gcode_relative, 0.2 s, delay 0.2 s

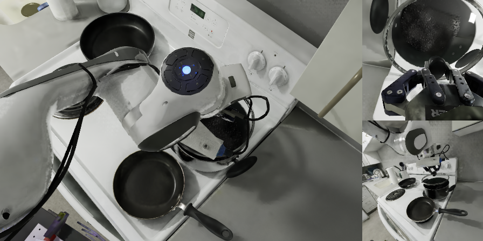R 607 -181 211, 42 -1 -91, 3 100 0, 35. Camera 260 -288 825, 40 23 -89, 49 -87 0

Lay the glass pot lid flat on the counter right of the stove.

G91 G1 X-0.4 Y-0.1 Z-0.1 A0.0 B0.0 C0.0 S0.3
